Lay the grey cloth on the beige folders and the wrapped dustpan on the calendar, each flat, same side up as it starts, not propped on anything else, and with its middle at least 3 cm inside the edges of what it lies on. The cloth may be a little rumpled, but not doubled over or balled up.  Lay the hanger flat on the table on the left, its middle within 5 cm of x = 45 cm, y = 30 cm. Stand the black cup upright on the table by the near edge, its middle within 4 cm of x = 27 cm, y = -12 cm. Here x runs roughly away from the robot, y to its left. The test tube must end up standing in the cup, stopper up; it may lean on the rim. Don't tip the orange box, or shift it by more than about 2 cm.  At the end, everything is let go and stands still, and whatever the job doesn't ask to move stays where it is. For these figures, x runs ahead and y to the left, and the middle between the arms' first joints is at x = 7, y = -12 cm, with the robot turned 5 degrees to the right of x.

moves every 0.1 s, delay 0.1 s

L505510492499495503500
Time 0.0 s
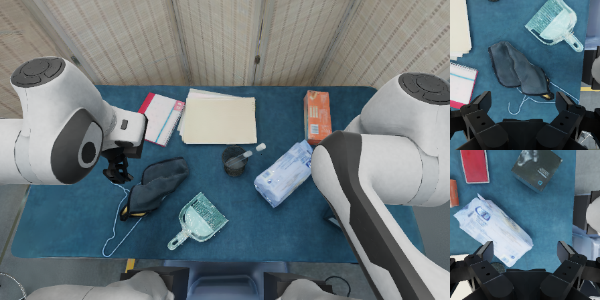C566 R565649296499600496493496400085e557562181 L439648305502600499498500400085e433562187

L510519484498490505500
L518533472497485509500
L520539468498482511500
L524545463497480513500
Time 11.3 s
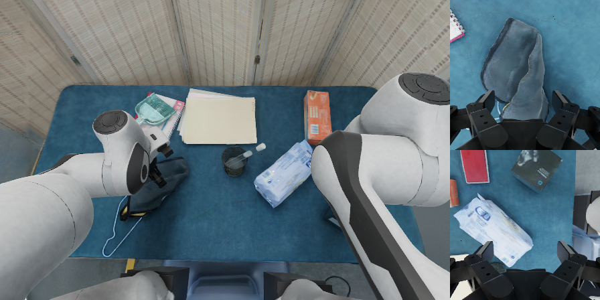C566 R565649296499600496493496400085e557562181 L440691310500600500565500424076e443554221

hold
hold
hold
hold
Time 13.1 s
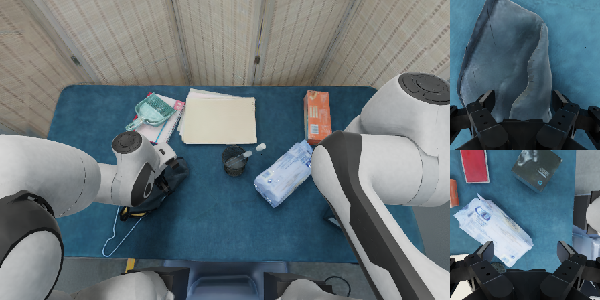C566 R565649296499600496493496400085e557562181 L440713311500600500566500425072e434558247

L499498500500500500474
L500499499500500500483
L500500499500500500491
L500500499500500500491
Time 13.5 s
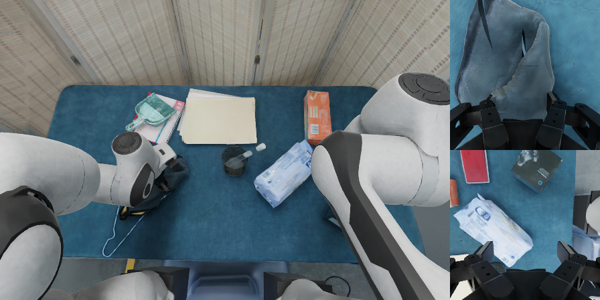C566 R565649296499600496493496400085e557562181 L440713311500600500566500425055e433558247

L500500499500500500492
hold
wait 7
L500489501
L500478501
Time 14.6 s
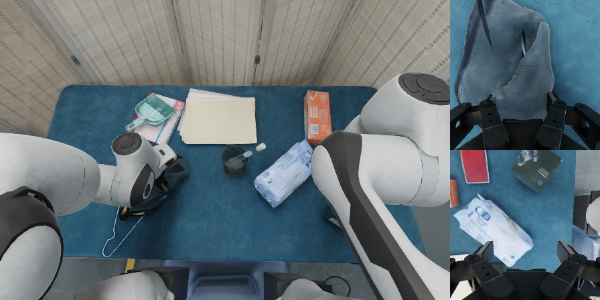C566 R565649296499600496493496400085e557562181 L440712311500600500566500425055e435557244

L500468500
L501468498
L501462499
L501453499
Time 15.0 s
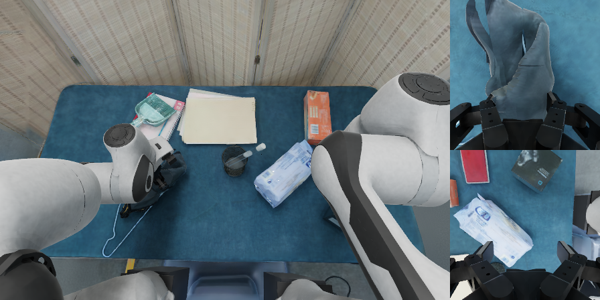C566 R565649296499600496493496400085e557562181 L440699311500600500566500425054e441555228

L500447500
L500448499
L500460500
L499467500
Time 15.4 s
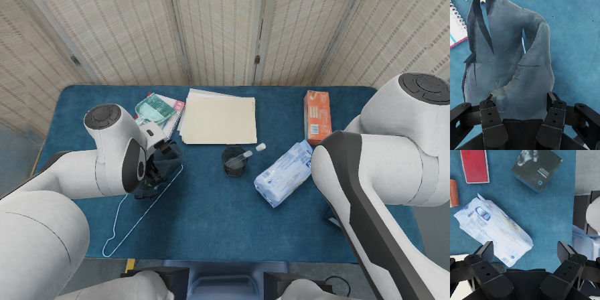C566 R565649296499600496493496400085e557562181 L440678311500600500566500425054e446555210

L500484500
L499495500
L499502500
hold
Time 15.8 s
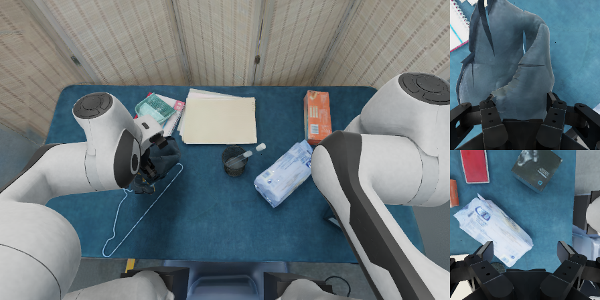C566 R565649296499600496493496400085e557562181 L440674311500600500566500425054e447556205

hold
hold
hold
hold
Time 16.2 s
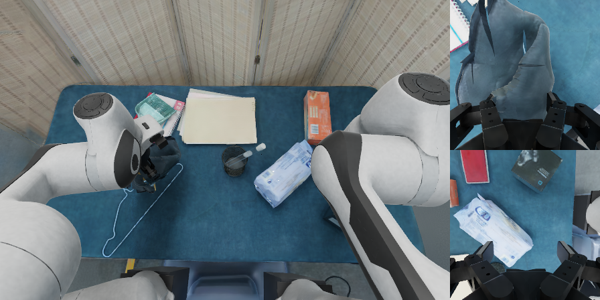C566 R565649296499600496493496400085e557562181 L440674311500600500566500425054e447556205

hold
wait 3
L507500512500502500490
L513500524500504500490
L521501541500507500490
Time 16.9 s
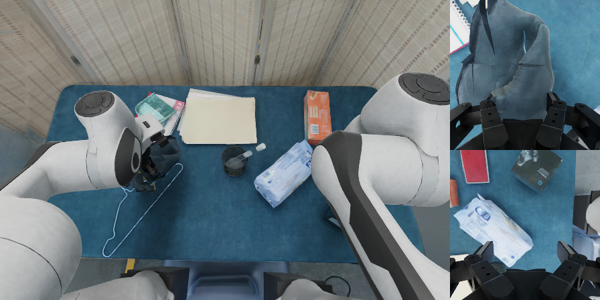C566 R565649296499600496493496400085e557562181 L442674315500600500564500423052e446556211

L523501547500507500494
L527500554500508500500
L529500556500509500500
L529500557500509500500
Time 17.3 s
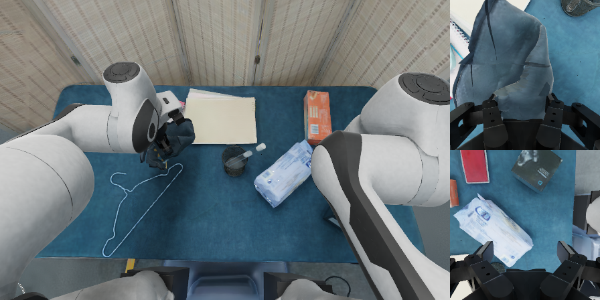C566 R565649296499600496493496400085e557562181 L452674337500600501553501415050e441555232

L529501556499509500490
L533505548499509500490
L539510541500509500490
L542517529500508501490
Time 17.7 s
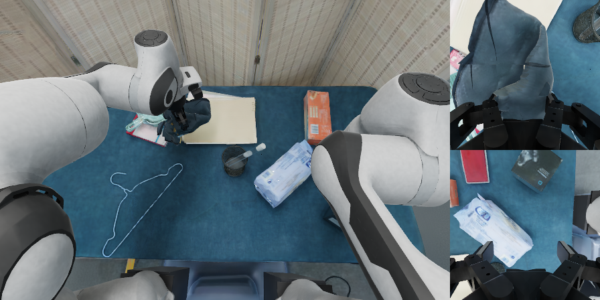C566 R565649296499600496493496400085e557562181 L465677357501600500541500409050e437561254

L542519523500507501490
L540521519500505500490
L538523517
L535523518
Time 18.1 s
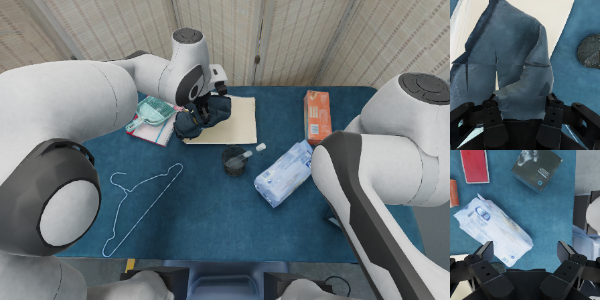C566 R565649296499600496493496400085e557562181 L481686366500600500535500406050e438569269

L535523518
L532524517
L527525516
L521524515
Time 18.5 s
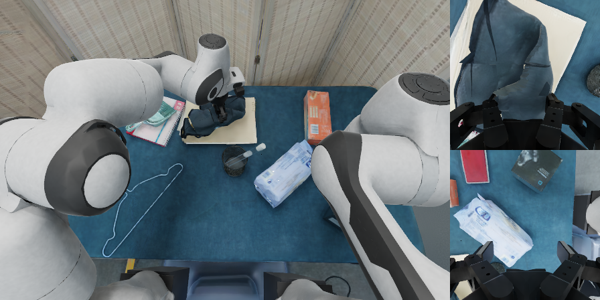C566 R565649296499600496493496400085e557562181 L494697374500600500535500406050e442580281

L519524514
L516522512
L516522512
L511516510
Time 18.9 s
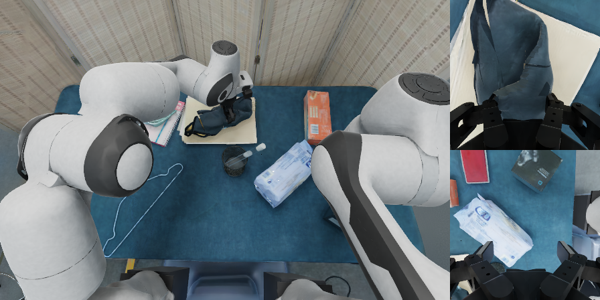C566 R565649296499600496493496400085e557562181 L499706378500600500535500406050e446587287

L508512508
L504504504500501500525
L503501502500501500525
L502499500500500500523
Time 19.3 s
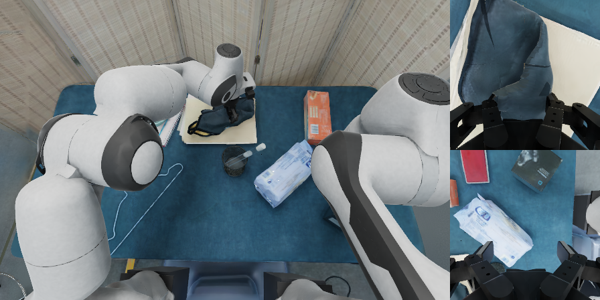C566 R565649296499600496493496400085e557562181 L501709381500600500534500406059e447592290

L502499499500500500515
L502500499500500500507
hold
hold
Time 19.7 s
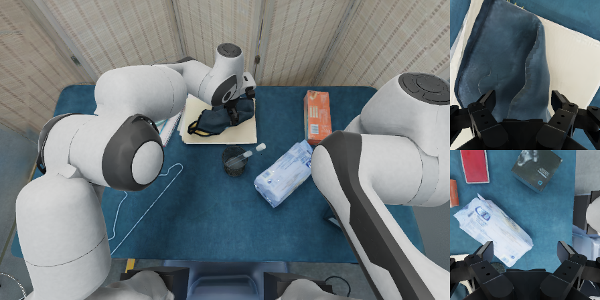C566 R565649296499600496493496400085e557562181 L501709381500600500534500406074e447592290

hold
hold
hold
hold
hold
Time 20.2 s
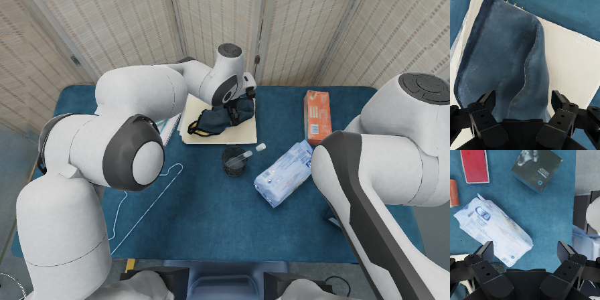C566 R565649296499600496493496400085e557562181 L501709381500600500535500406074e448592290

hold
hold
hold
hold
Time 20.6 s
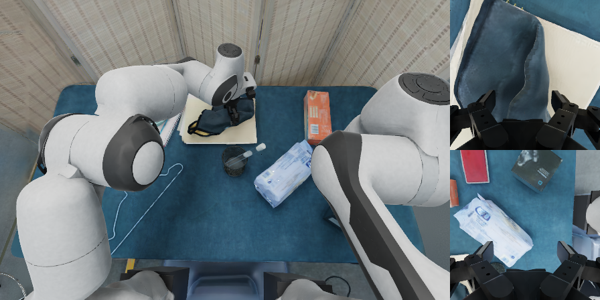C566 R565649296499600496493496400085e557562181 L502709381500600500535500406074e448592290

hold
hold
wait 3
L499486500
L499471500
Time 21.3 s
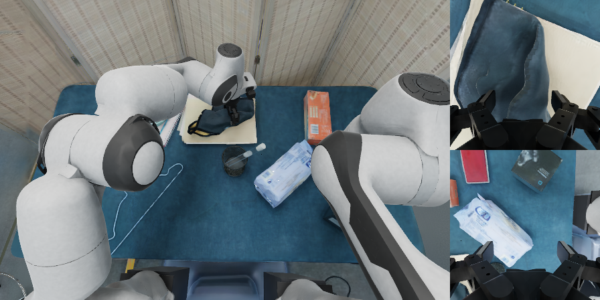C566 R565649296499600496493496400085e557562181 L502708381500600500535500406074e447590288

L497452497
L495445495499502500500
L474463482499507500500
L455483471499512500500
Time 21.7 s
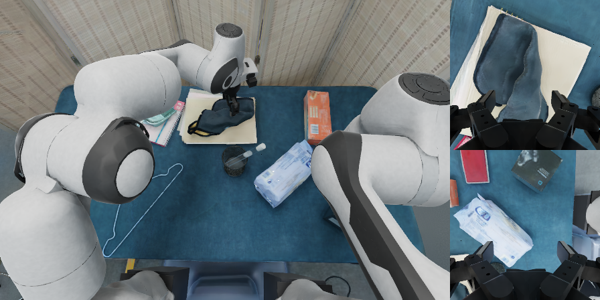C566 R565649296499600496493496400085e557562181 L498688379499600500530500405074e444580280

L443502462500513499500
L446503463501513499500
L450501463500514500500
L450501464500514499500
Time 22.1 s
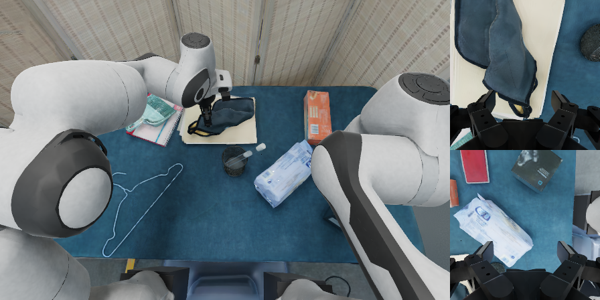C566 R565649296499600496493496400085e557562181 L476688363499600500511500401074e437568267

L448501465500514499460
L447501464500514499460
L449501464500514500460
L449501465501514499467
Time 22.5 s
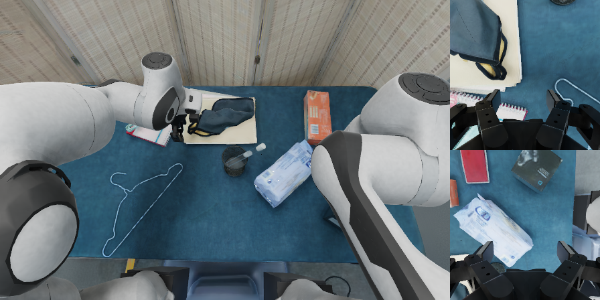C566 R565649296499600496493496400085e557562181 L454689348500600500490500400053e435560253

L448503465500514500476
L448504464500514499485
L449508466500514500494
L449512466501513499500
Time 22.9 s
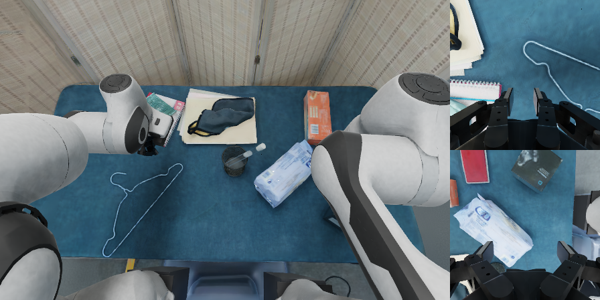C566 R565649296499600496493496400085e557562181 L433690332500600500470500405028e435556241

L449517466500513500500
L450518467500514500500
L452518470500513500500
L454517471501512500500
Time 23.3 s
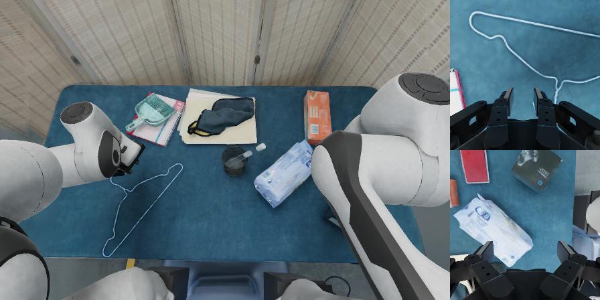C566 R565649296499600496493496400085e557562181 L412698317500600500453500412028e433555236

L463514476500510500500
L470512481500508500500
L486506493500505500500
L495503499
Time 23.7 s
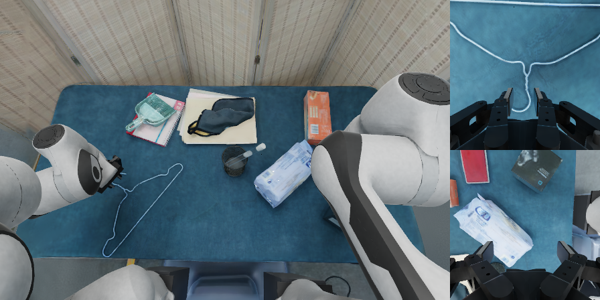C566 R565649296499600496493496400085e557562181 L400702309501600500444501417028e430555236

L503500502
L502500501
hold
hold
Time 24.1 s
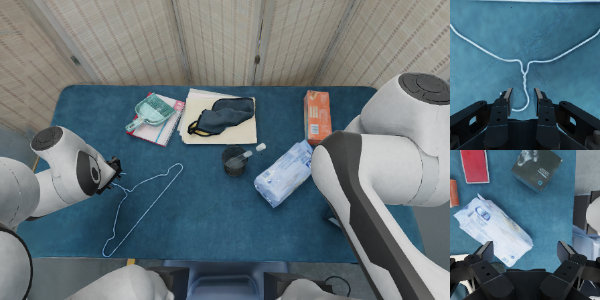C566 R565649296499600496493496400085e557562181 L401702309500600501443501418028e429556238

L500512500
L500523499
L500531500
L500528500
L499518501
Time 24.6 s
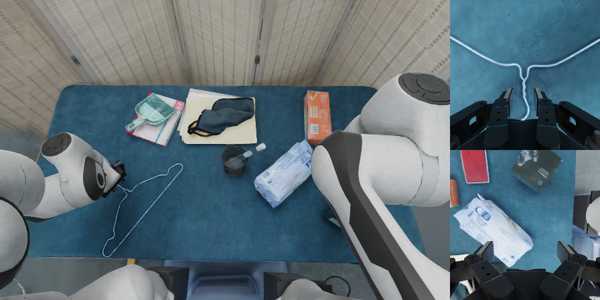C566 R565649296499600496493496400085e557562181 L401712309501600500443501418028e424558245

L499512501
L499508501
L500507501
L500504500
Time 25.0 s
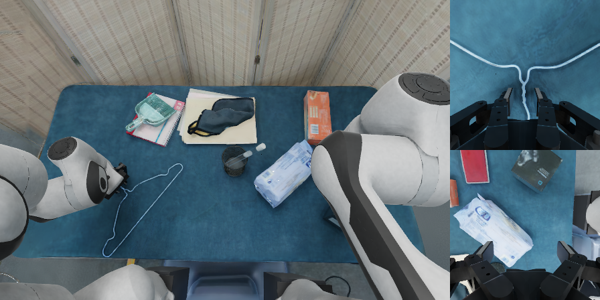C566 R565649296499600496493496400085e557562181 L401716309501600500443500418028e421560250

hold
hold
hold
L499500500500501501472
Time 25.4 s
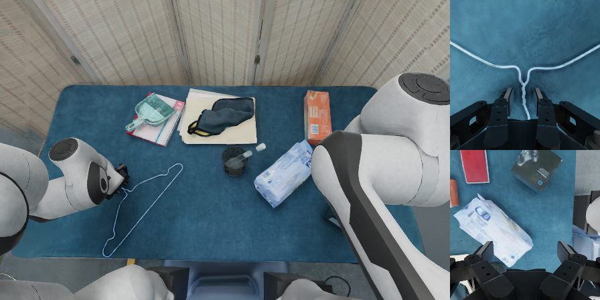C566 R565649296499600496493496400085e557562181 L401716309501600500443501418028e421560250

L499500500500501501472
L500500500500500500475
L500500500500500500484
L500500500500500500493
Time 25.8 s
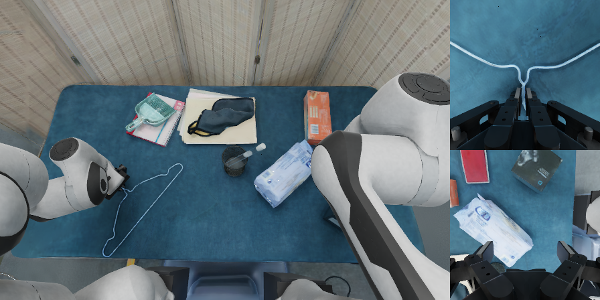C566 R565649296499600496493496400085e557562181 L401716309500600500443500418004e421560250

hold
hold
hold
hold
hold
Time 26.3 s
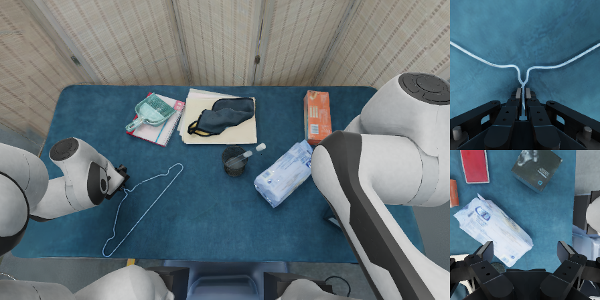C566 R565649296499600496493496400085e557562181 L401716309500600500443500418004e421560250

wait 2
L500490500
L500480500
L501473500
L501474499
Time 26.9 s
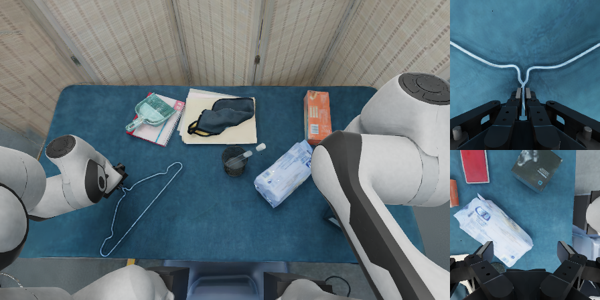C566 R565649296499600496493496400085e557562181 L400710309499600500443500418004e424558245

L501487499
L501496500
L501502500
hold
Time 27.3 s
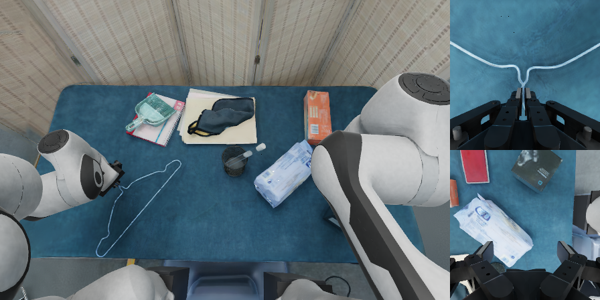C566 R565649296499600496493496400085e557562181 L401707309500600500443500418004e428556240

hold
hold
L487500506
L475500511
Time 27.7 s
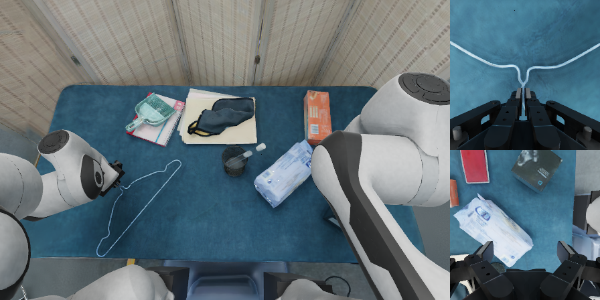C566 R565649296499600496493496400085e557562181 L400706309500600500443500418004e426557242

L457500518
L450501521
L453507521
L460515517
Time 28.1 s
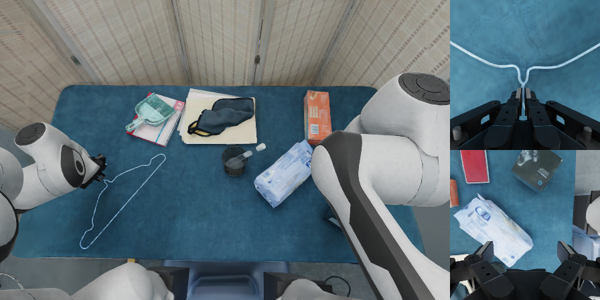C566 R565649296499600496493496400085e557562181 L380707316500600501443500418004e419560248

L480521509
L490521505
L499515501
L499511501
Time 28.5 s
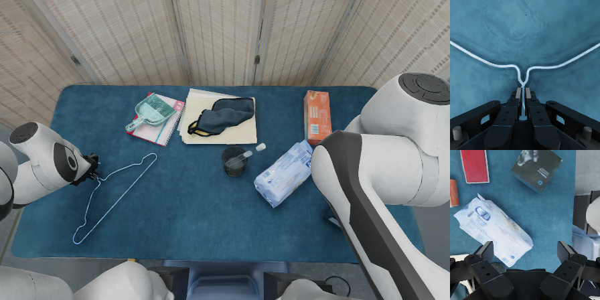C566 R565649296499600496493496400085e557562181 L375715318500600500443500418004e412564255

L499504500500500500524
L500501500500500500524
L500500500500500500522
L500500500500500500513
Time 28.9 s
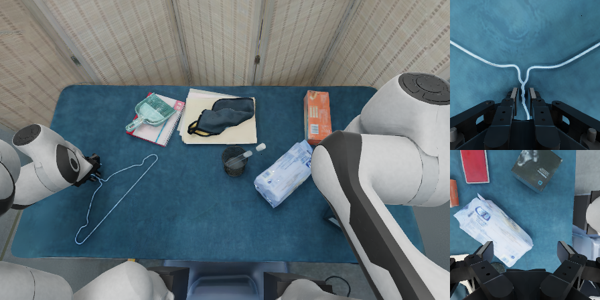C566 R565649296499600496493496400085e557562181 L375716319500600500443500418024e411565256

hold
hold
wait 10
R489502505500503500500 L500486500
R479504509500505500500 L500473500
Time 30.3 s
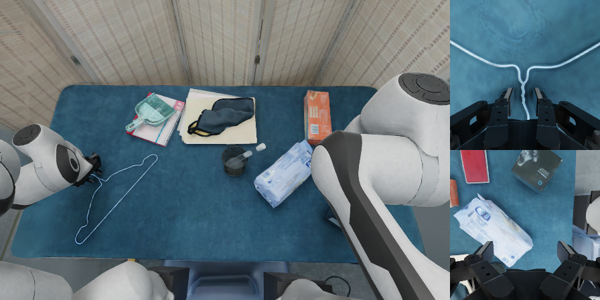C566 R564649296499600496491496400085e557561182 L375715319500600501443501418028e413564254

R463508516500508500500 L500457499
R458509520501511500500 L501453498
R451510524501513499500 L501453498
R447510524501513499500 L501454499
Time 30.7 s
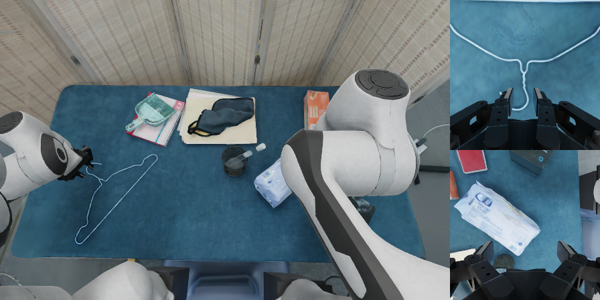C566 R547652303499600498476498403085e556559189 L375697319500600501443501418028e421558243

R445511525500513500460 L500454499
R446511525501514500460 L500454499
R448510525501514500460 L500459499
R446510525501513500460 L500465499
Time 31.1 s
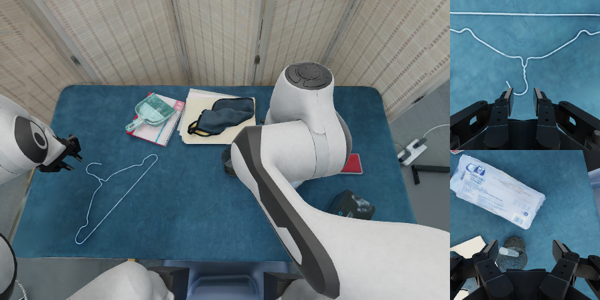C566 R525657312500600499458499409064e553555203 L375678319500600501443501418028e428555233

R446511524500513500467 L500482499
R447512525500514500476 L500495499
R460523520500511499485 L500503499
R471533516501507499494 L499502500
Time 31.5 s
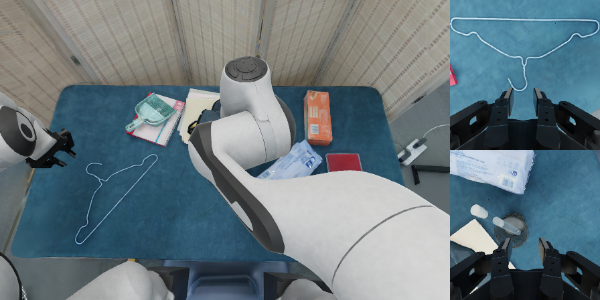C566 R503662320499600499442499419031e550555219 L375674318501600500443501418028e431554230

R488543508501503499500
R496544504
R502538501
R501533502
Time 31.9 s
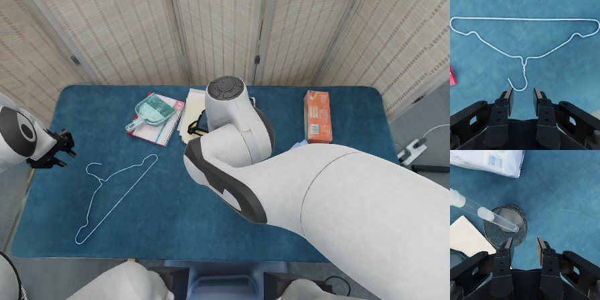C566 R500680321500600500440500420031e549556231 L375674318500600500443501418028e431554230

R499517501
R500505501
R500497501
hold
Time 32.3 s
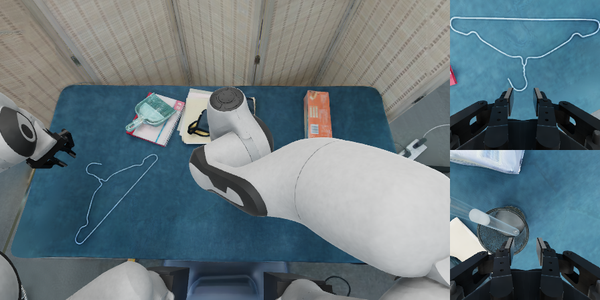C566 R500684322500600501440501420031e549557236 L375674318500600500443501418028e431554230

hold
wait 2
R501512498
R502524497
R502532498
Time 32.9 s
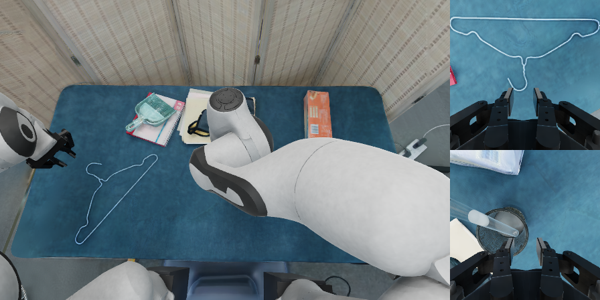C566 R501688321500600500440500420031e550557238 L375674318500600500443501418028e431554230

R502529500
R501521502
R500518501
R499510500
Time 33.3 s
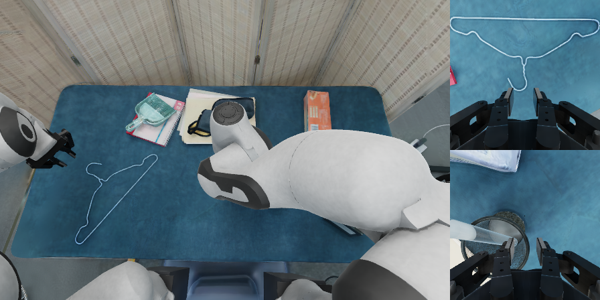C566 R501698321500600500440500420031e550560245 L375674318500600500443501418028e431554230

R500503500
hold
hold
hold
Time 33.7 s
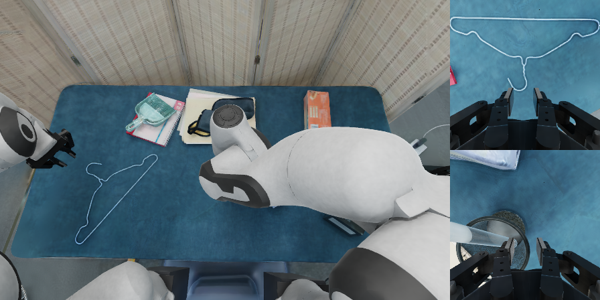C566 R501699321500600500440500420031e550560247 L375674318500600500443501418028e431554230

hold
R500500500500500500469
R500500500500501500469
R500500500500500500472
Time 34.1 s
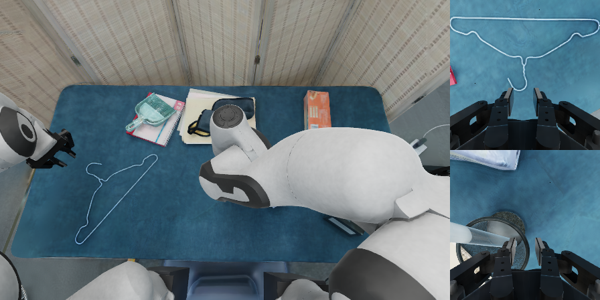C566 R501699321500600500439500421019e550560247 L375674318500600500443501418028e431554230

R500500500500500500481
R500500500500500500490
R501501500499500500495
R500501500499500500495
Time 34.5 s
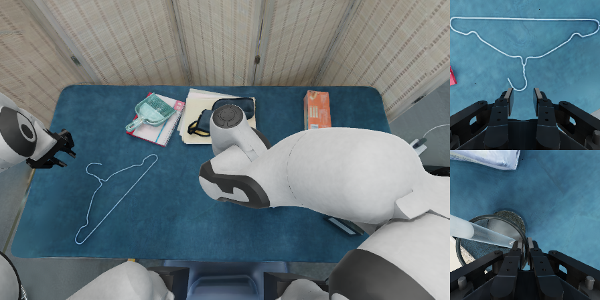C566 R501699321500600500440500420005e550560247 L375674318500600500443501418028e431554230

R500501500499500500495
hold
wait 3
R500487500
R500473500
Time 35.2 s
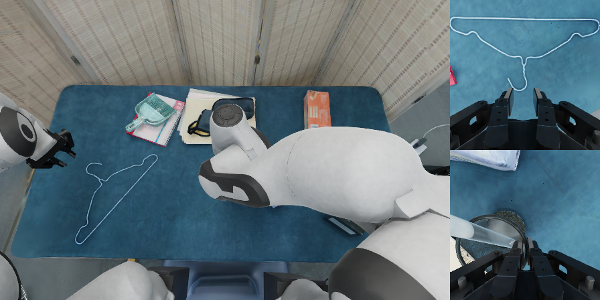C566 R501699321500600499439499420005e550560245 L375674318500600500443501418028e431554230

R500461500
R500459499
R500479499
R501493501
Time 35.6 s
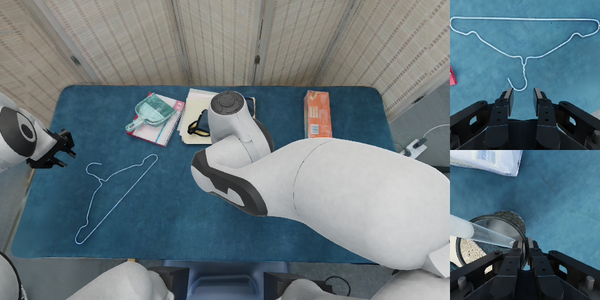C566 R501685321500600499440500420005e549557237 L375674318500600500443501418028e431554230

hold
R500499502
R500497502
R500498500
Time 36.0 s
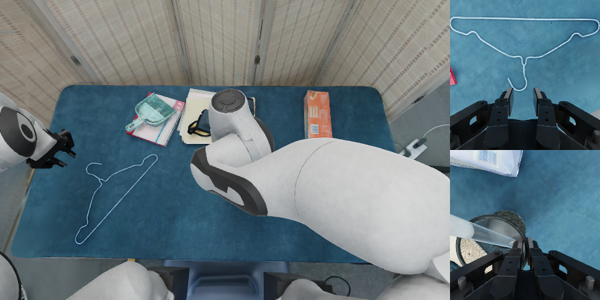C566 R501685321500600499440499420004e549557236 L375674318500600500443501418028e431554230

hold
hold
R497499488
R494500476
R489500460
